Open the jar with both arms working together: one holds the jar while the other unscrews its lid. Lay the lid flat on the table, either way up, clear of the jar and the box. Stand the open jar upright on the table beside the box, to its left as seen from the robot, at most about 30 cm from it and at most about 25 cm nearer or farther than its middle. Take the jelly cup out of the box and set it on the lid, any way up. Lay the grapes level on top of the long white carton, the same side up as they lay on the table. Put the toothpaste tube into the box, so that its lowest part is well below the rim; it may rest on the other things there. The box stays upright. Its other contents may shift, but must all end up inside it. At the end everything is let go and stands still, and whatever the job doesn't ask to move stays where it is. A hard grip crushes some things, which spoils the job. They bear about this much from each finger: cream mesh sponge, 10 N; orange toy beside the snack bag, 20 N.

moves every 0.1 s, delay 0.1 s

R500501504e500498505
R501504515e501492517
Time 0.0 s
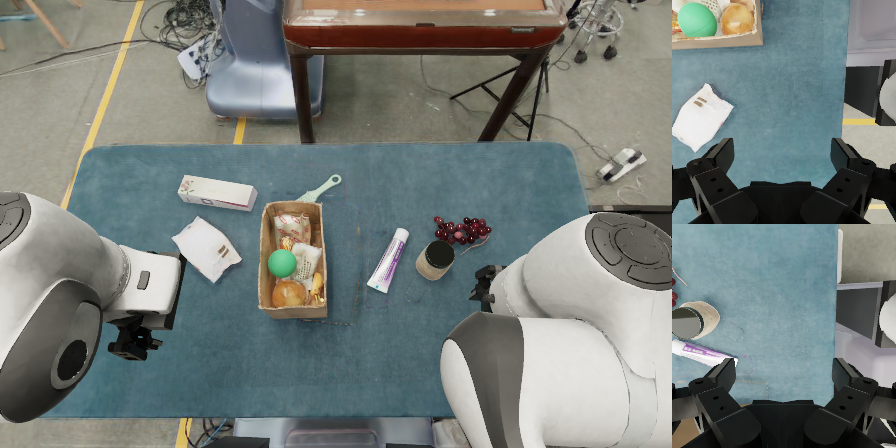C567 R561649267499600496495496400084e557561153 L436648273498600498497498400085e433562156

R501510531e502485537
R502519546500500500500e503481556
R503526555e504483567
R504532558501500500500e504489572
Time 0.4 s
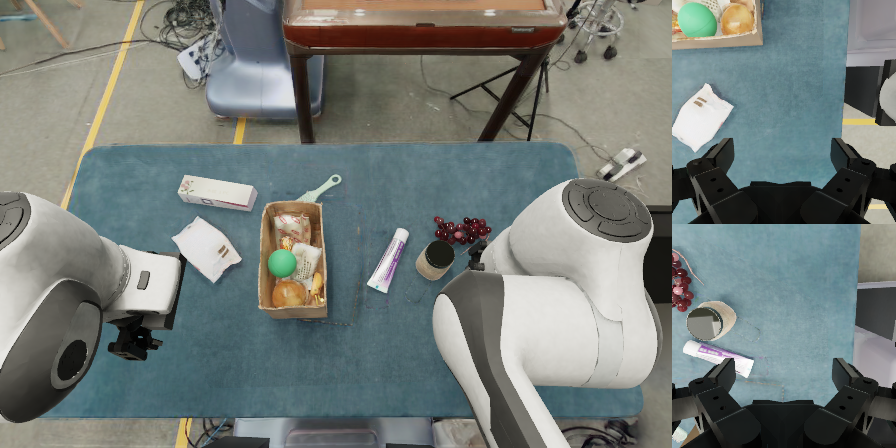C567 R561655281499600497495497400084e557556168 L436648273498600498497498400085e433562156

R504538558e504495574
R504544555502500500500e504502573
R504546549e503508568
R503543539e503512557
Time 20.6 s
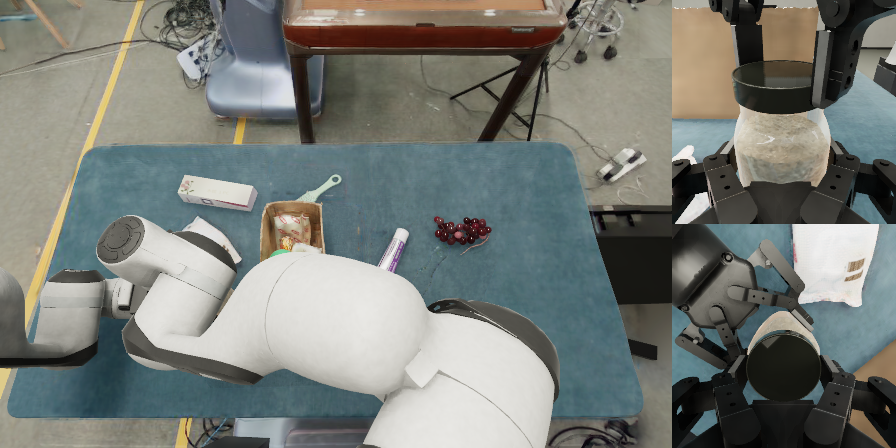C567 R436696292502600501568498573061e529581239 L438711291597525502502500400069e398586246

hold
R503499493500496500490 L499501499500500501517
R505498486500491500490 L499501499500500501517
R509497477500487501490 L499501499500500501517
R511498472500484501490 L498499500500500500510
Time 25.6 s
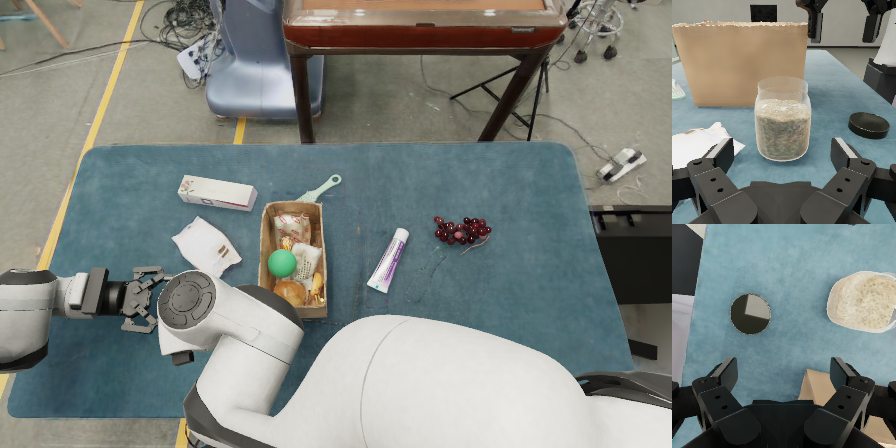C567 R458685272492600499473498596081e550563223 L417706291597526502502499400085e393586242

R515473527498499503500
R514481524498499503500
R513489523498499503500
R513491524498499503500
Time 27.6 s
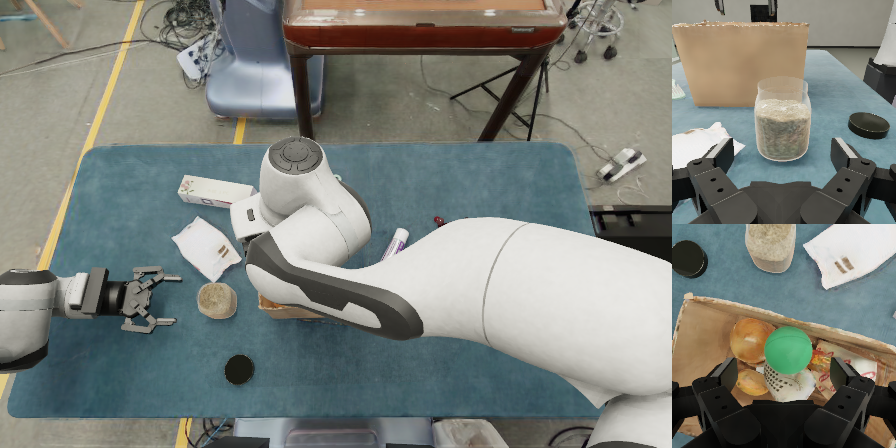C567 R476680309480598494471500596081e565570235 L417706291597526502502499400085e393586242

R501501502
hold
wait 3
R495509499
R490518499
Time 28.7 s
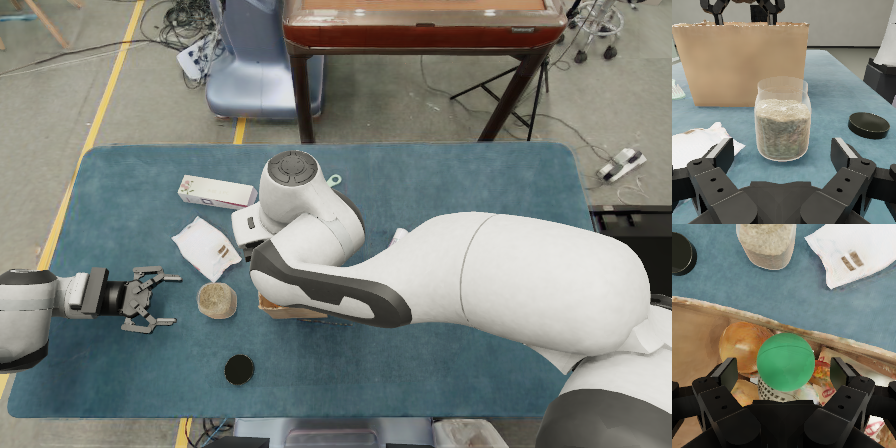C567 R474690309480598493470501595081e564575242 L417706291597526502502499400085e393586242

R498512500
R498515500
R500513501
R501507501
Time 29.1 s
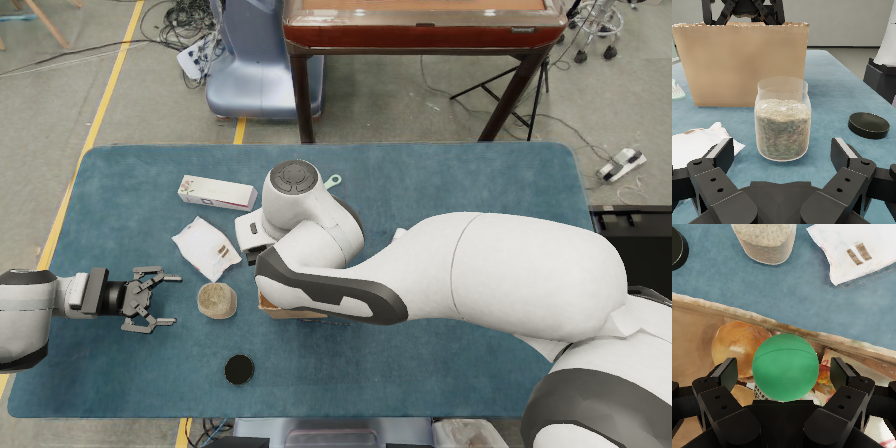C567 R474697309480598493470501595081e563578244 L417706291597526502502499400085e393586242

R499504500
R499505500
R499508500
R500508501
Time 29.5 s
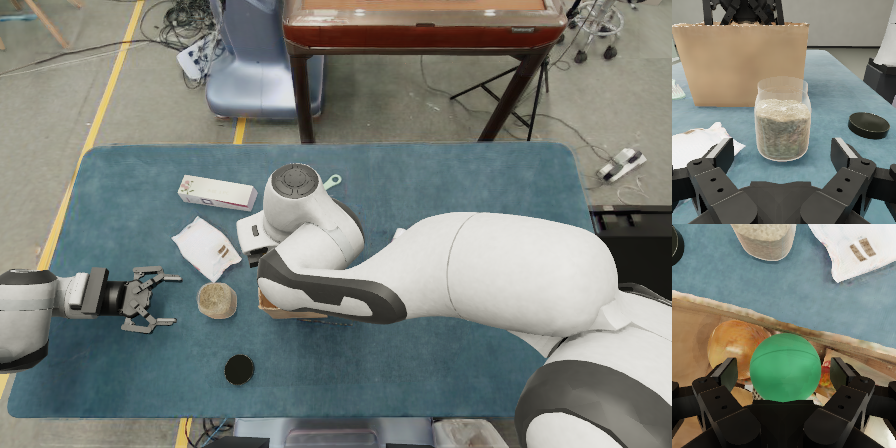C567 R474698309480598493470501595081e563579245 L417706291597526502502499400085e393586242

R500506501
R499503501500500500460
R499501501500500500460
R499500500500500500460
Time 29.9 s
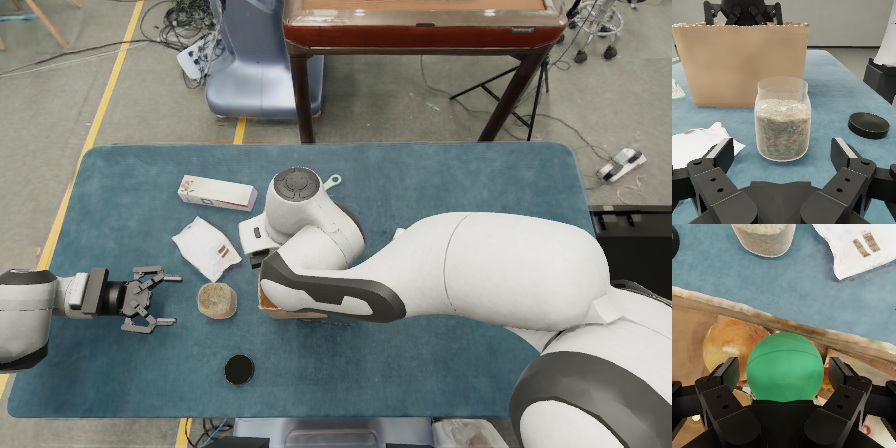C567 R474701309480598493470501595073e563580246 L417706291597526502502499400085e393586242

R500500500500500500460
R500500500500500500460
R500500500500500500460
R502489502501500500460
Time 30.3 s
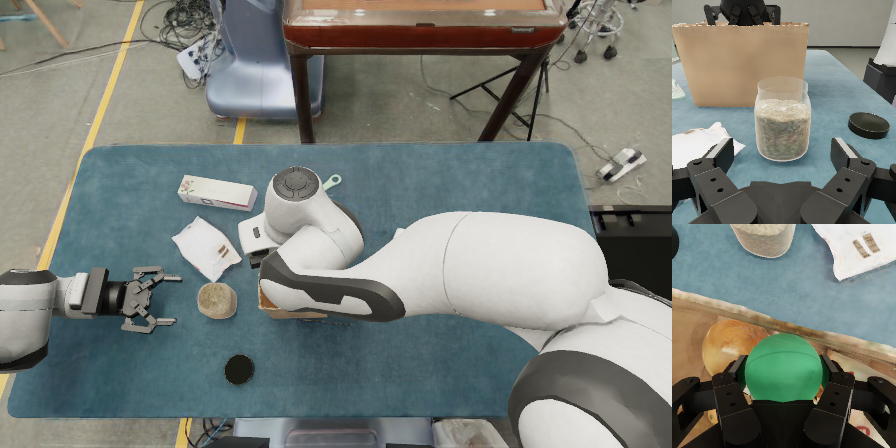C567 R474701309480598493470501595060e563580246 L417706291597526502502499400085e393586242

R504478503501501499490
R510468507501502498490
R513467509500502497490
R517481514500502496490
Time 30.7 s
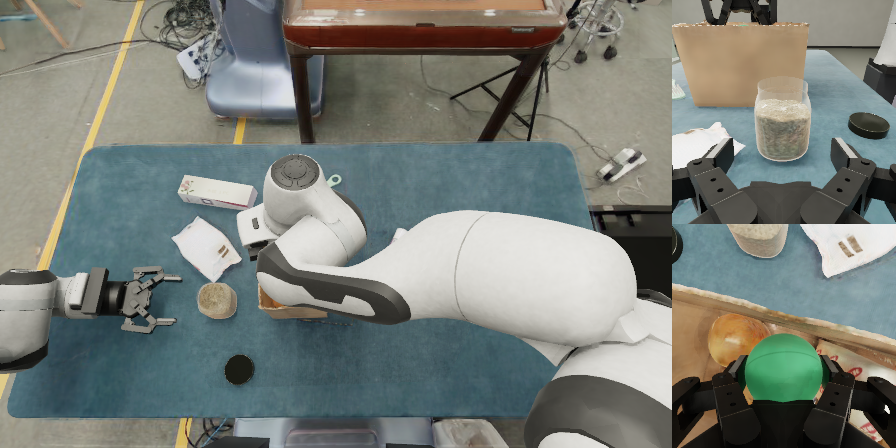C567 R476692312482598495472500596060e563576243 L417706291597526502502499400085e393586242

R518494515500503495490
R512501511501502496490
R508502509501501497490
R507501508501502497490
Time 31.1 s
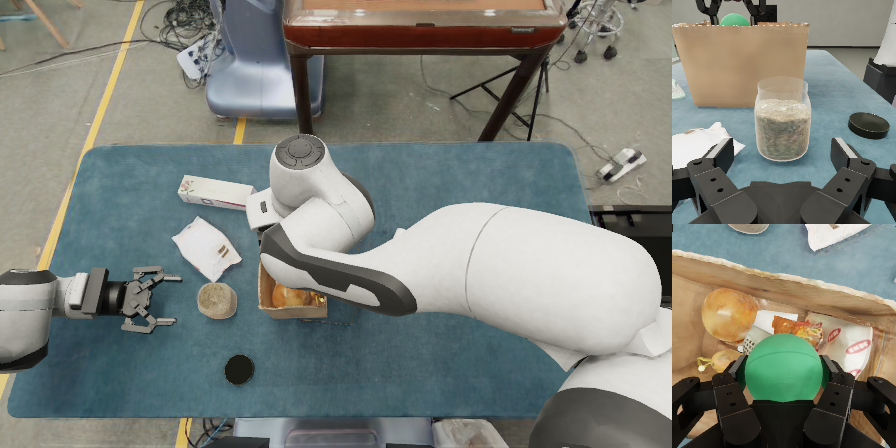C567 R483688318489599497475500597060e563575241 L417706291597526502502499400085e393586242

R510502509501502498490
R507502507500501498490
R504501504
R503502504500501499490
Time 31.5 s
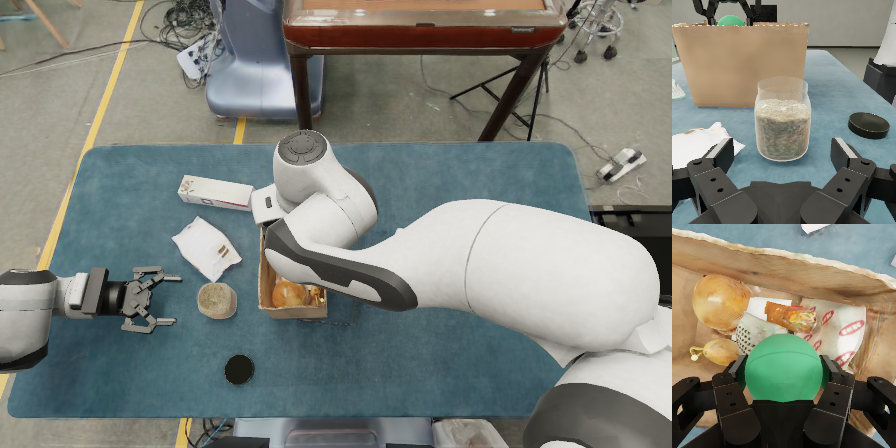C567 R486689320491600497477501597060e563575241 L417706291597526502502499400085e393586242

R503504504
R503506504501500499490
R502506504
R501503502
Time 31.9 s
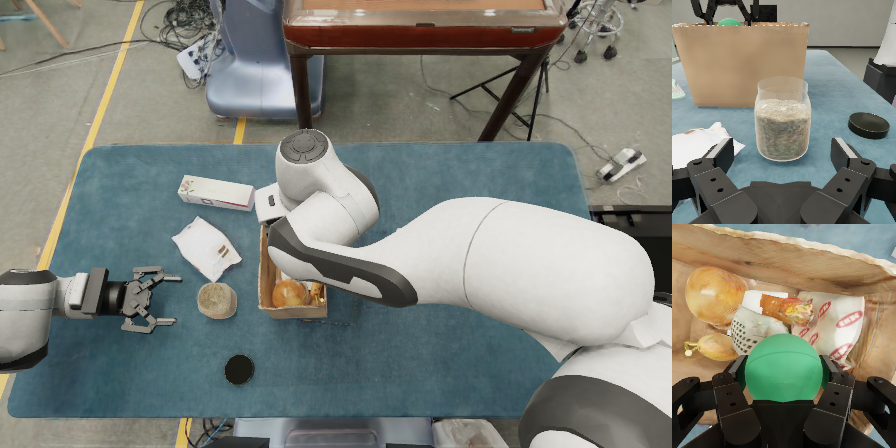C567 R488691322493600498478500597060e563576242 L417706291597526502502499400085e393586242

hold
hold
hold
R499499500500500500514
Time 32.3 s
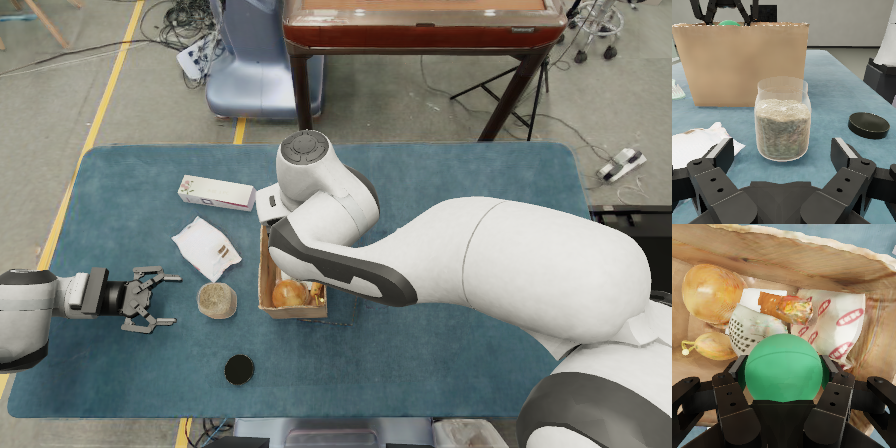C567 R488691322493600498478500597060e563576243 L417706291597526502502499400085e393586242

R499499500500500500513
R499499500500500500513
R500499500500501500507
R500488500
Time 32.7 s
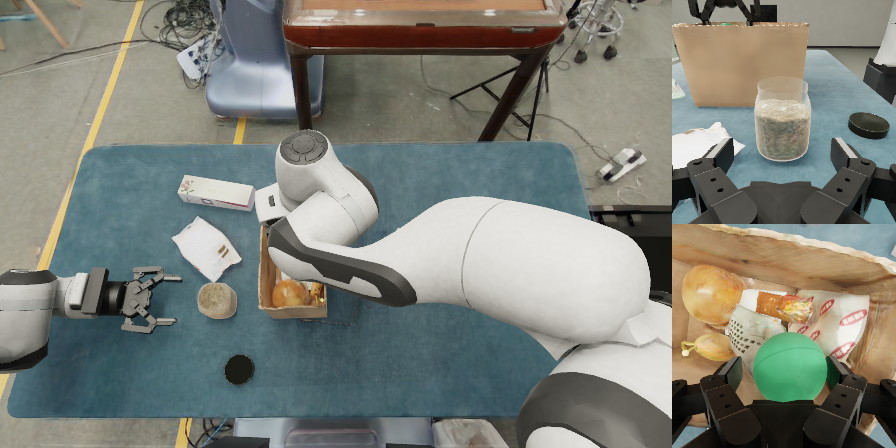C567 R488691322493600498478500598073e562576242 L417706291597526502502499400085e393586242

R501477499
R499469491498495502500
R497471484496491504500
R495486477495489506500
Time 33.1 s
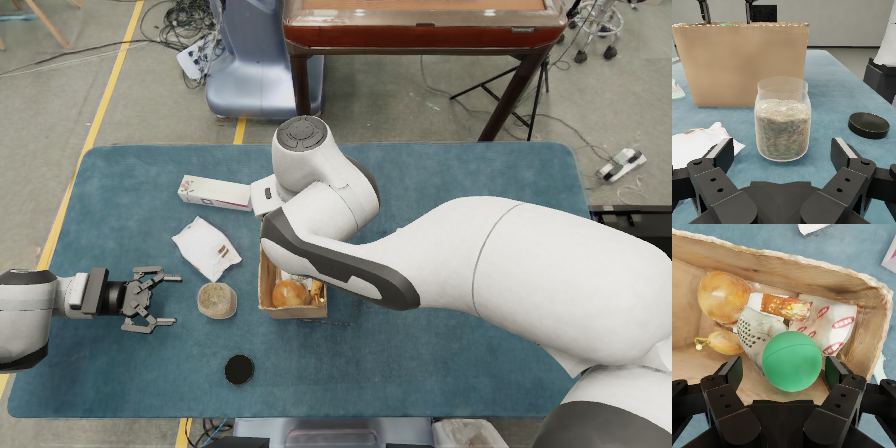C567 R487682321491600497474501596073e563573239 L417706291597526502502499400085e393586242

R495496475495487507500
R493501472496486509512
R493499477497488509512
R496499485498493506510
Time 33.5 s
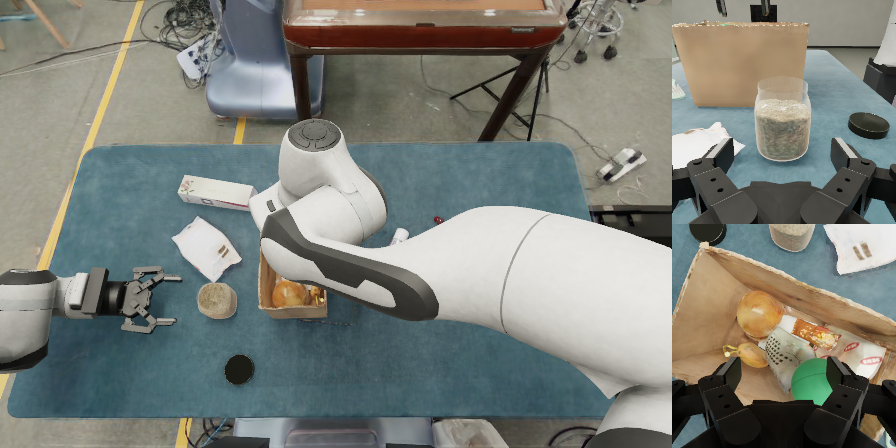C567 R484679310482598488455503589079e567571236 L417706291597526502502499400085e393586242

R496500488498494504500
R495500488498493505500
R497500488498494505500
R499499491498496504500
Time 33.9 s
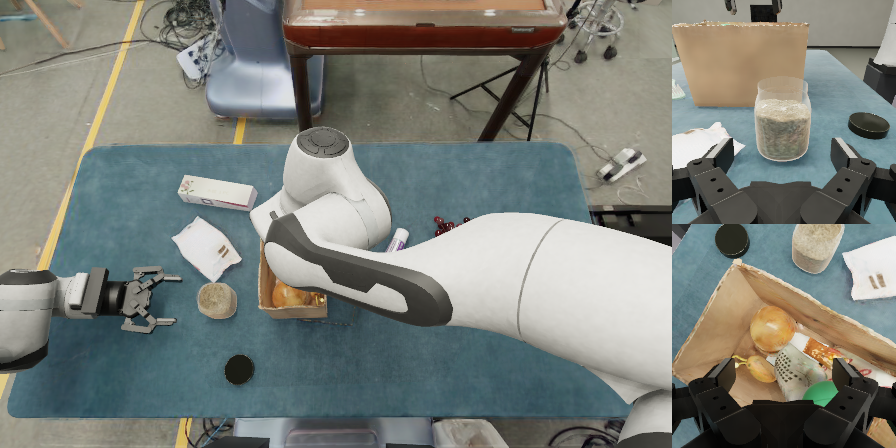C567 R482679305477596483445502584085e571571235 L417706291597526502502499400085e393586242

R498499493499497503500
R497499492499496503500
R498500492499496503500
R498500493499497503500
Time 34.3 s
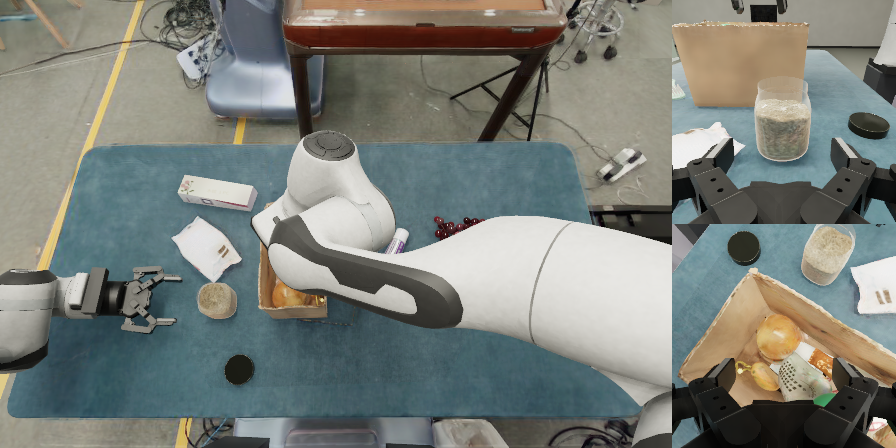C567 R482679302475595481441501581085e573571235 L417706291597526502502499400085e393586242

R498500495499498502500
R498499497
hold
hold
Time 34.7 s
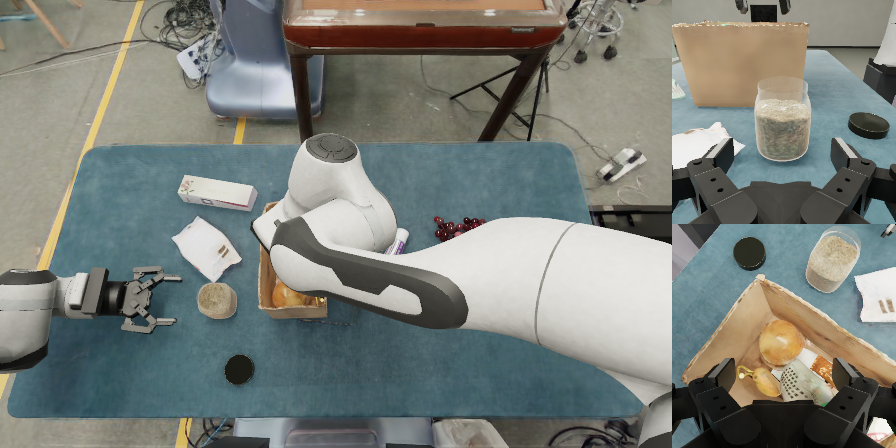C567 R481679300473594479439500579085e574572236 L417706291597526502502499400085e393586242

hold
R498511498
R496523498500501501500
R494534499501502500500
R494535500501503500500
R495533501
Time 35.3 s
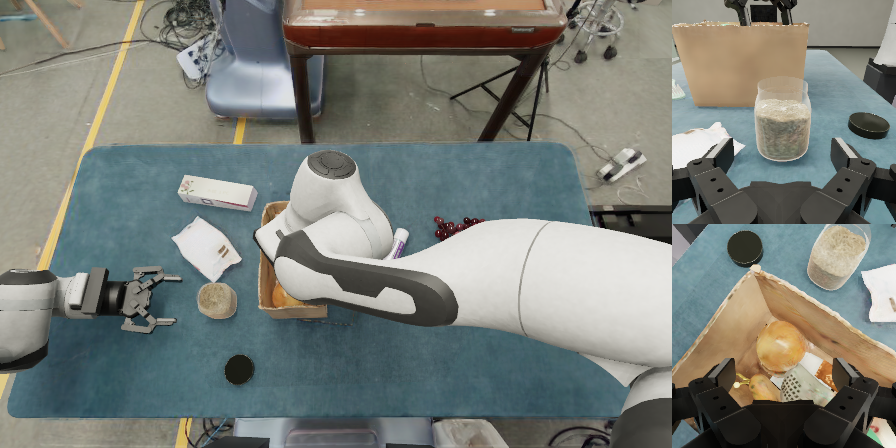C567 R479690299472594479441500581085e574576240 L417706291597526502502499400085e393586242

R496533501
R498533500500499499500
R497530500501498499500
R498516502
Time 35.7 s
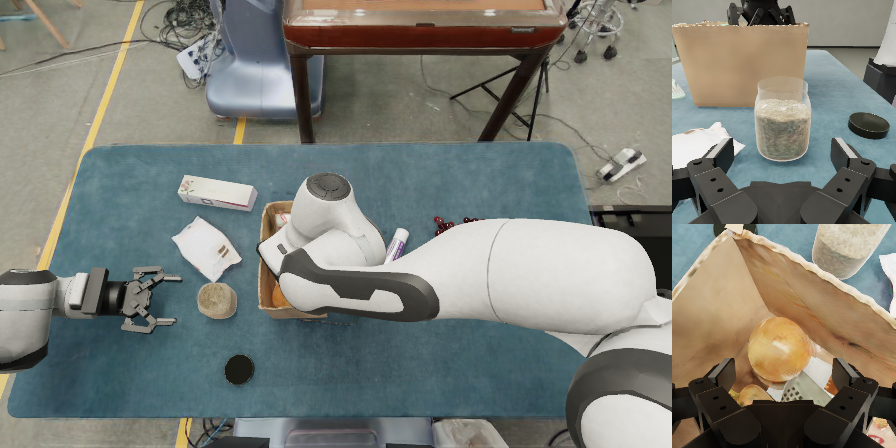C567 R479702298472594479440500580085e572581246 L417706291597526502502499400085e393586242

R499513499501497499500
R500514497501495499500
R499514497500496500500
R498512499500497501500
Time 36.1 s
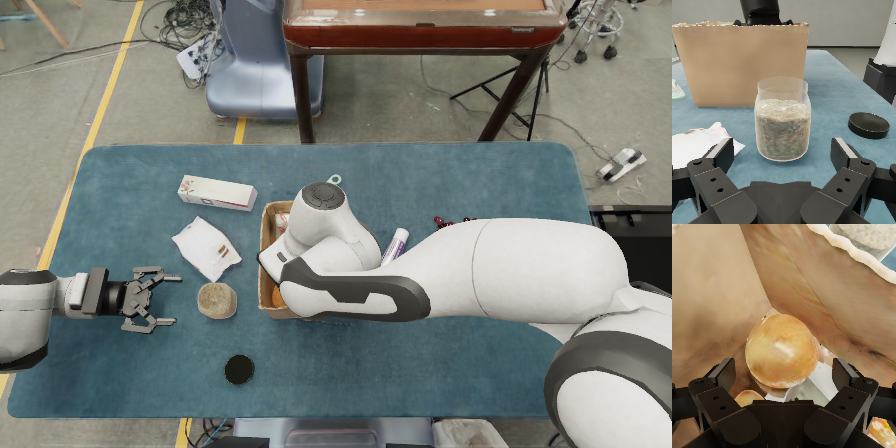C567 R478708297474594478436500577085e571584249 L417706291597526502502499400085e393586242

R500508500500497500500
R499509498500497500500
R498507499
R500507501500499500500
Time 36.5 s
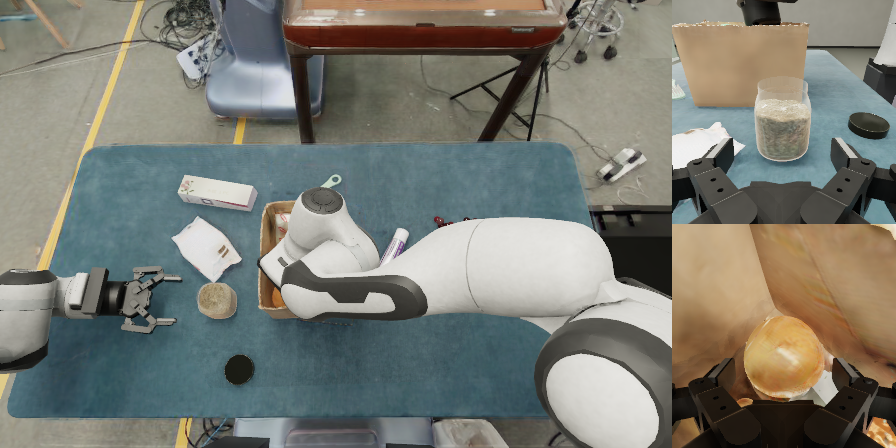C567 R478712296474594477433500574085e571587251 L417706291597526502502499400085e393586242

R500507501
R499509500500498500500
R499508501
R500505502
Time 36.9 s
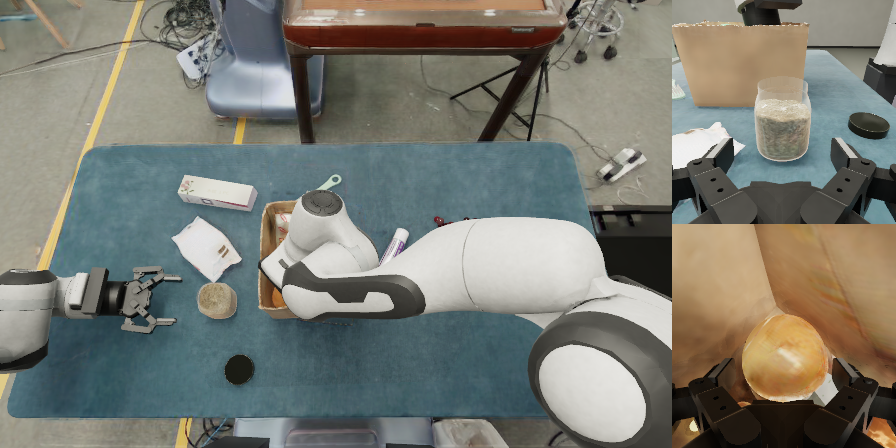C567 R478715296475594476432500573085e571589252 L417706291597526502502499400085e393586242

R500502502
R500501501501500500460
R500501501501500500460
R500501500501500500460
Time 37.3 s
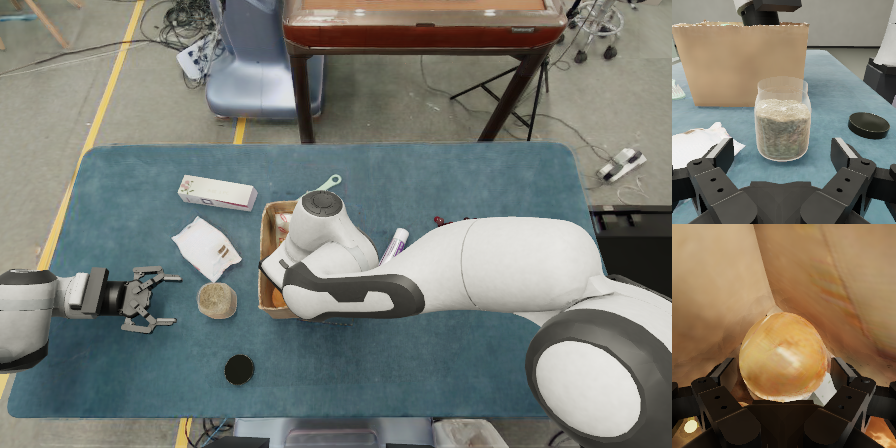C567 R478715296474594476432500573077e571589253 L417706291597526502502499400085e393586242

R501502500500500499460
R500502500500500500460
R500501500500500500460
R500501500500500500460
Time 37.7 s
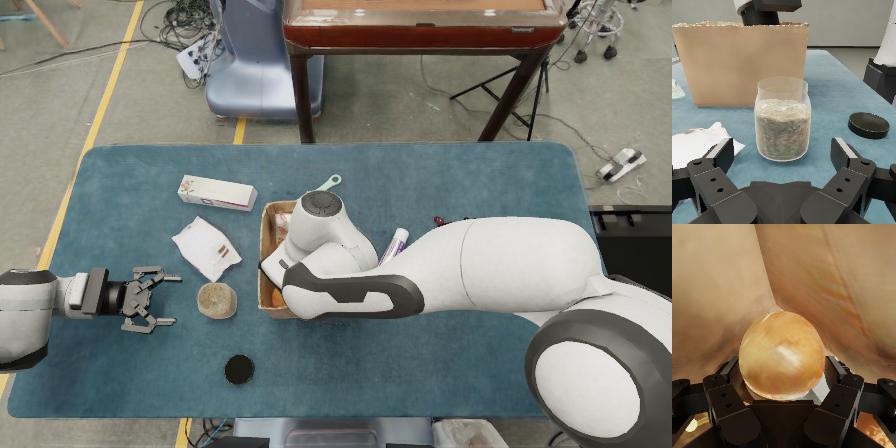C567 R478715296475594476431500573070e571589253 L417706291597526502502499400085e393586242

hold
R500496498497500500490
R500491496493499500490
R500483496493499500490
R499477500495499500490
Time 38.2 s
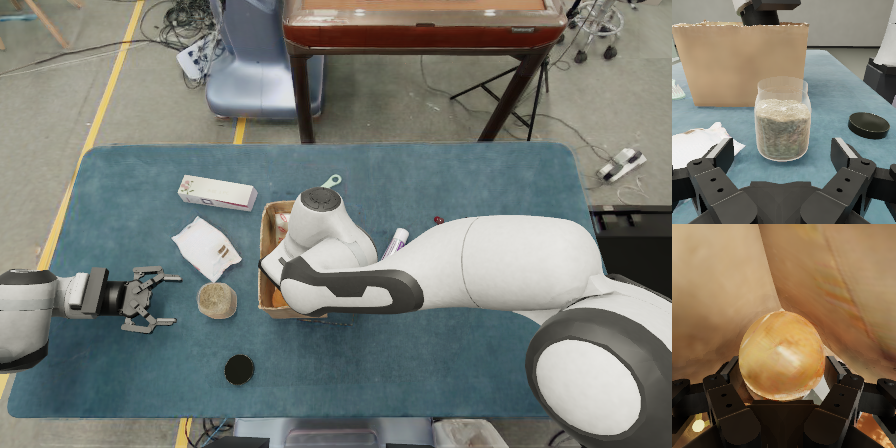C567 R478714295475592471431504572070e571589253 L417706291597526502502499400085e393586242

R501474499
R500472499
R501465503503503501490
R503459504505505501490
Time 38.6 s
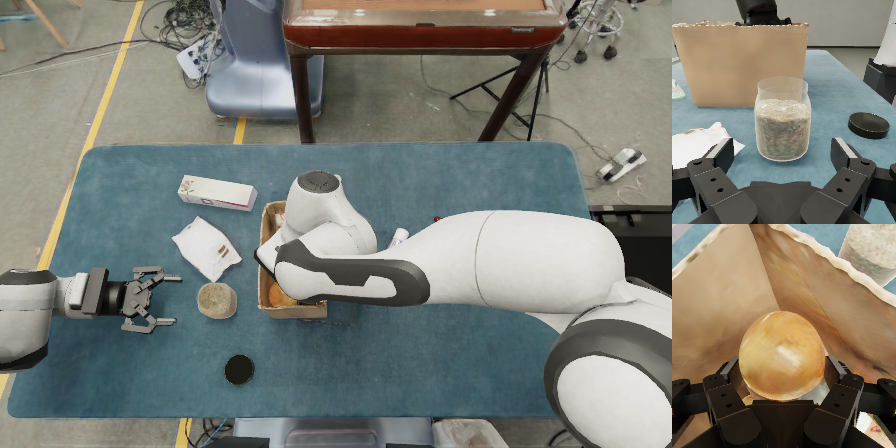C567 R477702296475592470432506573070e573584248 L417706291597526502502499400085e393586242

R505451506506506500490
R504448505505505500490
R501445502502504500490
R501444498500504500490
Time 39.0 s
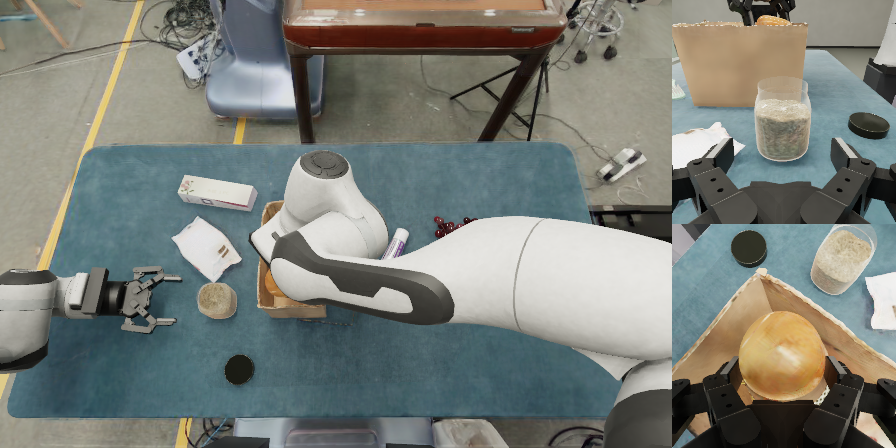C567 R479685299473594479437500578070e574575239 L417706291597526502502499400085e393586242

R494458487499504500490
R488472478499505500490
R482488469499505501490
R483490471500506501490
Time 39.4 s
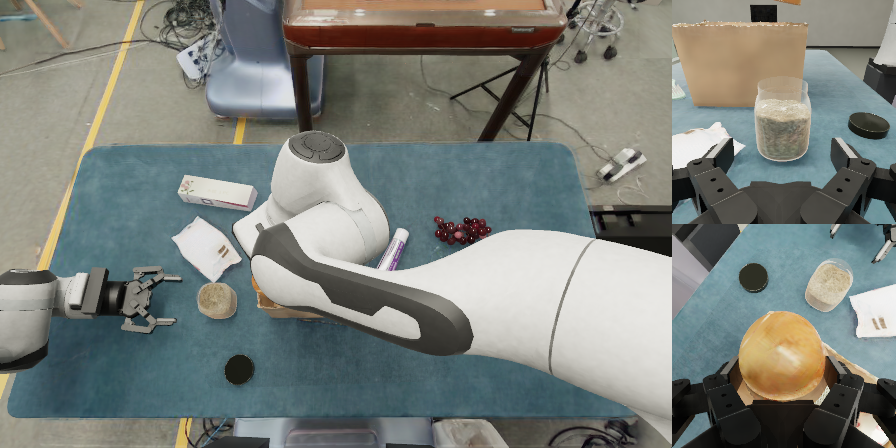C567 R474669292471594480443500582070e573567229 L417706291597526502502499400085e393586242

R484493471499506501490
R483496471499505501490
R482498471499505501490
R483499472499506500490
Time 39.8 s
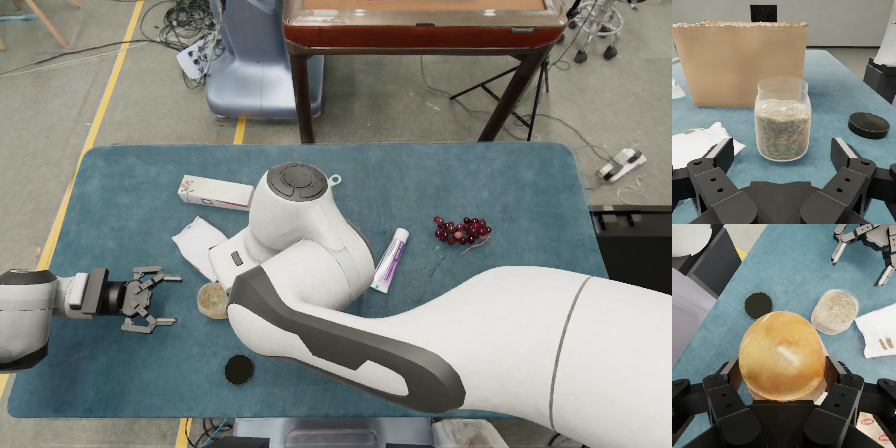C567 R466668280468593481450501587070e572564223 L417706291597526502502499400085e393586242

R483499472499506500490
R483500471500506501490
R483505472499506501490
R484510473499506501490
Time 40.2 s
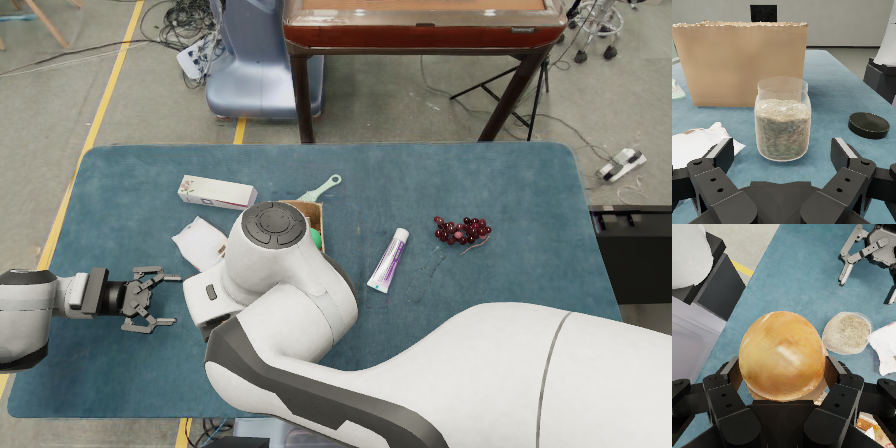C567 R460668270466592482457502590070e570562220 L417706291597526502502499400085e393586242

R485517477499507501490
R486522479499507501490
R490528484499507501490
R492529489499506501490
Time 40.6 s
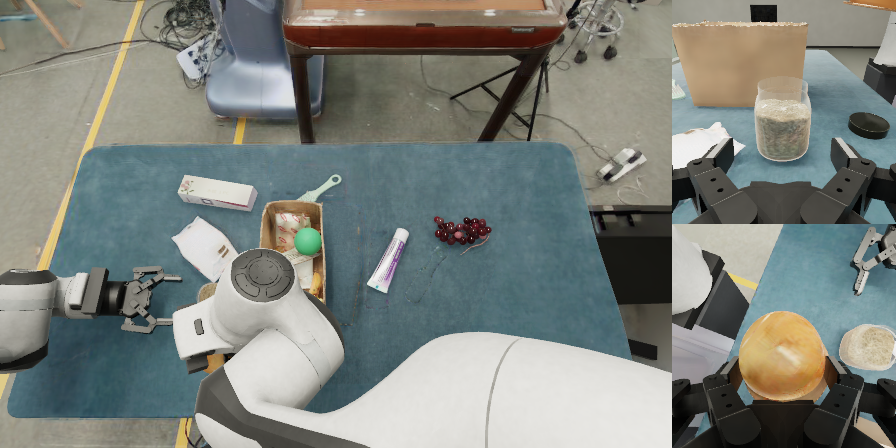C567 R453677259463592484468503595070e564561221 L417706291597526502502499400085e393586242

R495531494499506501490
R495533495499506501490
R495533496499505501490
R495533495498505501490
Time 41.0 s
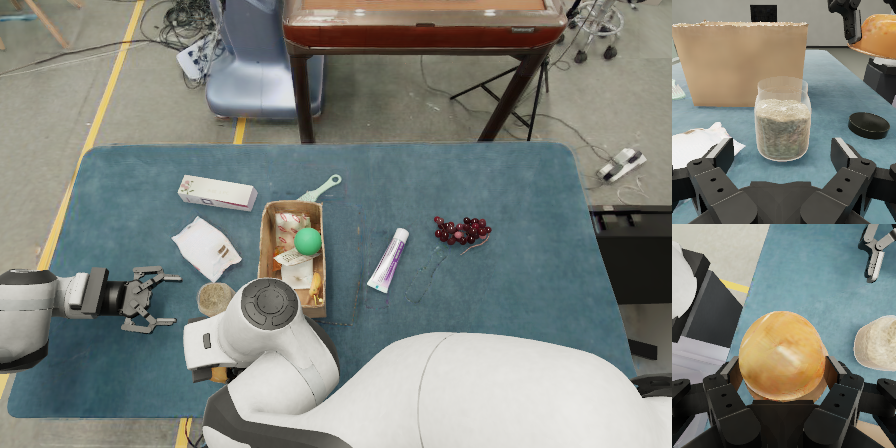C567 R452691257461591486476505597070e557564226 L417706291597526502502499400085e393586242

R496532497498505501490
R496532497499505501490
R497519497
R497515498
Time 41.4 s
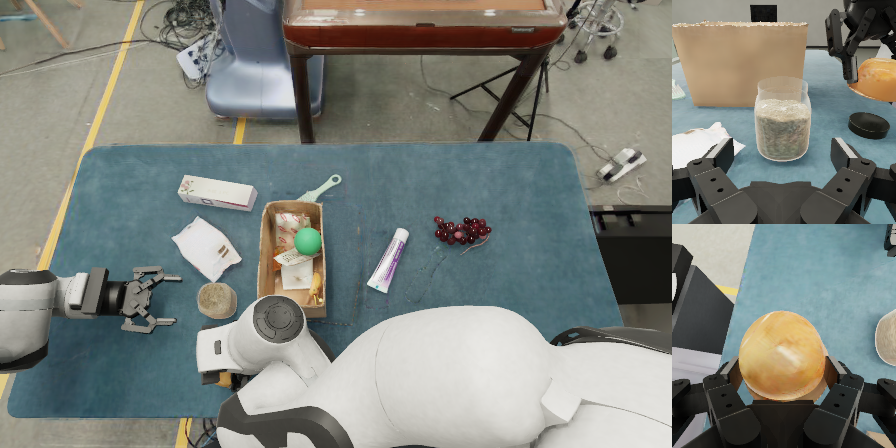C567 R451703255459590486482506598070e551570235 L417706291597526502502499400085e393586242

R498515500500502500490
R498520499
R497512498
R498507501
